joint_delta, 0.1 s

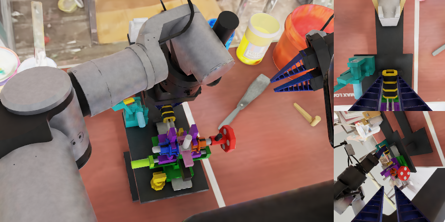R joints -32 -79 22 -90 -137 74 -55, 357 -207 342, 10 82 -56, -49 -46 -75, 23. L joints -81 27 -64 -82 61 87 20, 433 -6 205, 26 -2 -97, -4 -100 1, 28. Camera 38 198 856, 49 -26 -83, -28 -95 14

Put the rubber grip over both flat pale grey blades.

R500500500500500500500501 L507508497464497510477472
